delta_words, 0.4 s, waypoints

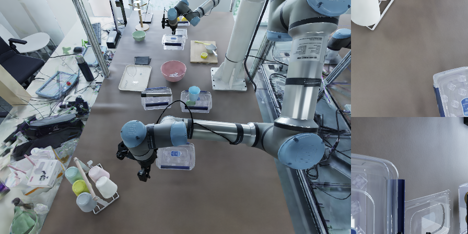R -14 903 1655, 5 79 61, 6 -61 79, 32. L -106 764 284, 6 100 3, 28 -5 96, 88. Camera 1015, 0 81 59, 100 0 0

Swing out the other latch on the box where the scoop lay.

R left 5 down 3 near 79 tipaway 0
